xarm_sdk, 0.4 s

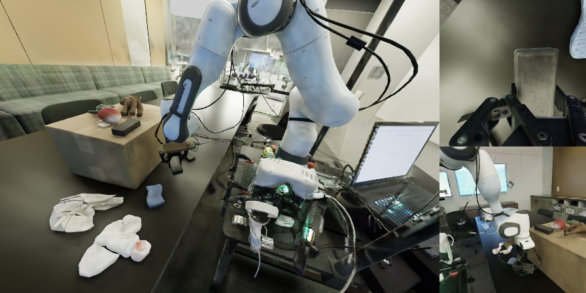R 515 68 91, -3 0 -100, 71 70 -2, 53. Camera 193 565 595, 17 -83 -53, -95 -29 15
arm.set_servo_cartesian([515.4, 68.2, 90.9, -178.8, -1.0, 134.6])
arm.set_gripper_position(515)

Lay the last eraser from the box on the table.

arm.set_servo_cartesian([528.8, 85.9, 46.5, -180.1, 0.3, 133.9])
arm.set_gripper_position(132)
